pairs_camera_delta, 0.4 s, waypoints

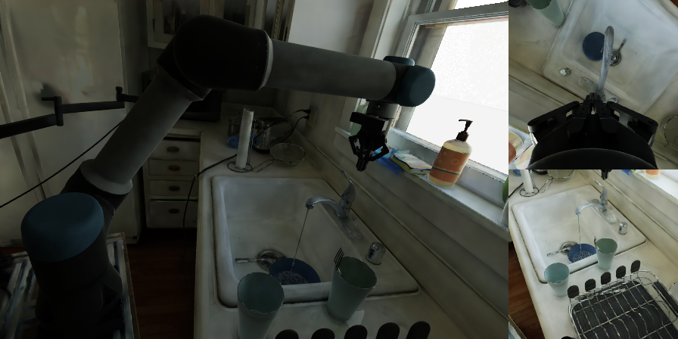R 331 -15 760, -13 89 43, -67 -40 62, 1. Camera 525, 14 -90 -42

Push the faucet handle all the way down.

position x=+8 y=-3 z=+67 rotation rx=-4.5 ry=+28.5 rz=+13.5 grip=-1
